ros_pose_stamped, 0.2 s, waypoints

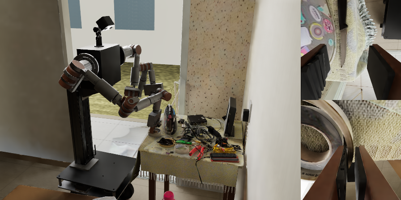R 388 -118 46, -16 -4 -99, -1 -100 4, 6. L 317 163 147, 18 -10 -98, -98 0 -18, 36. Camera 933 -1683 876, -32 88 -34, 94 34 0
right_pose: {position: {x: 0.3878, y: -0.1184, z: 0.0462}, orientation: {x: 0.997, y: -0.008, z: -0.078, w: 0.020}}
right_gripper: {position: 0.0065}
left_pose: {position: {x: 0.3173, y: 0.1628, z: 0.1470}, orientation: {x: -0.701, y: 0.705, z: -0.097, w: 0.029}}
left_gripper: {position: 0.0365}

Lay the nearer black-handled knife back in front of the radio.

right_pose: {position: {x: 0.3876, y: -0.1185, z: 0.0458}, orientation: {x: 0.997, y: -0.008, z: -0.074, w: 0.019}}
right_gripper: {position: 0.0300}
left_pose: {position: {x: 0.3177, y: 0.1628, z: 0.1475}, orientation: {x: -0.704, y: 0.704, z: -0.092, w: 0.028}}
left_gripper: {position: 0.0353}
